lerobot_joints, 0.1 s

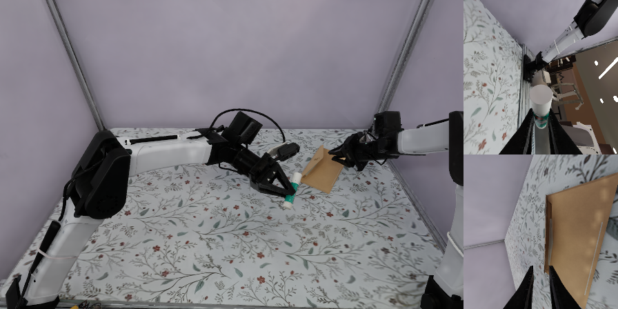R joints -4 115 71 -5 -36 48, 492 -326 79, 57 55 -61, -33 -53 -78, 23. L joints -49 137 115 -22 74 -27, 230 -123 191, -60 -77 -20, -41 8 91, 18. Camera -175 -7 646, 76 2 -65, 2 -100 -2
{"right_j1.pos": -3.7, "right_j2.pos": 115.2, "right_j3.pos": 71.0, "right_j4.pos": -5.2, "right_j5.pos": -35.6, "right_j6.pos": 48.0, "right_grip.pos": 25, "left_j1.pos": -49.2, "left_j2.pos": 136.8, "left_j3.pos": 115.4, "left_j4.pos": -22.1, "left_j5.pos": 73.8, "left_j6.pos": -26.8, "left_grip.pos": 20}

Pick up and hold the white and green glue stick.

{"right_j1.pos": -2.3, "right_j2.pos": 116.3, "right_j3.pos": 73.8, "right_j4.pos": -7.1, "right_j5.pos": -33.4, "right_j6.pos": 49.3, "right_grip.pos": 0, "left_j1.pos": -49.2, "left_j2.pos": 135.8, "left_j3.pos": 115.6, "left_j4.pos": -22.7, "left_j5.pos": 74.0, "left_j6.pos": -26.1, "left_grip.pos": 0}
